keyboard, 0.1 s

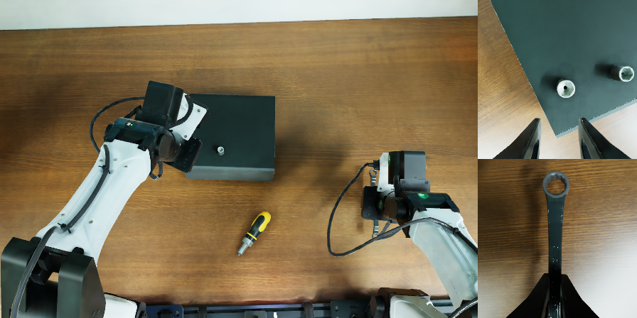R 294 852 216, 3 96 29, 100 -1 -10, 10. L -119 769 308, 17 94 30, 89 -2 -45, 31. Camera 896, -1 94 35, 100 1 0

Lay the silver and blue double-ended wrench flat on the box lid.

R> a23 r8 w11 q3 x10 L> a15 r5 s17 z42
